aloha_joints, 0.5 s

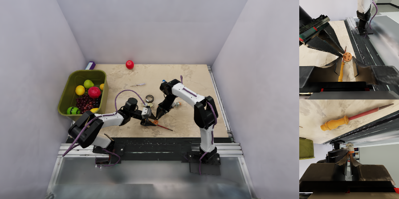R joints 38 119 98 -82 -35 69, 194 5 139, -51 34 -79, -57 -82 2, 9. L joints -33 79 25 29 62 20, 171 20 122, -13 -97 -20, -99 12 5, 32. Camera -163 31 953, 51 4 -86, 9 -100 1
[-0.570, 1.385, 0.435, 0.510, 1.081, 0.355, 0.38, 0.660, 2.083, 1.715, -1.435, -0.618, 1.200, 0.11]

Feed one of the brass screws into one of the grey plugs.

[-0.572, 1.398, 0.416, 0.561, 1.071, 0.349, 0.00, 0.620, 1.999, 1.722, -1.429, -0.610, 1.204, 0.10]
